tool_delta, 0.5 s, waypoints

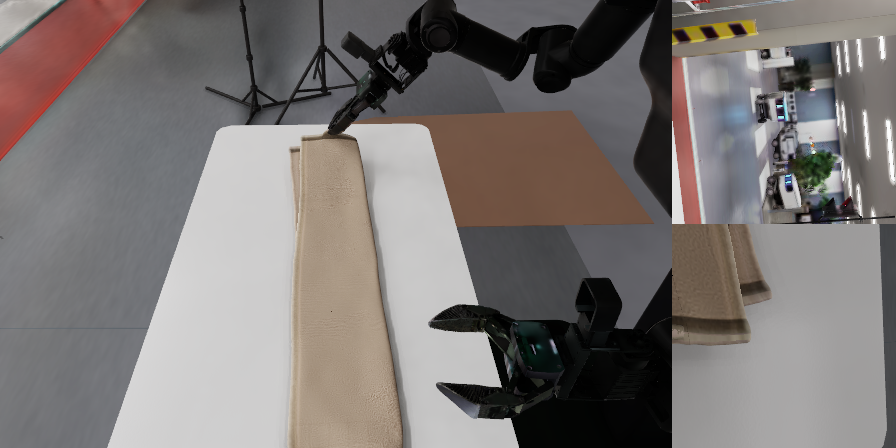R -15 621 1066, -67 74 2, 5 1 100, 9. L 100 533 362, -100 -3 6, 6 9 99, 95. Camera 707, -1 66 75, 100 1 0

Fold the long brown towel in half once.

R607508381503508496491
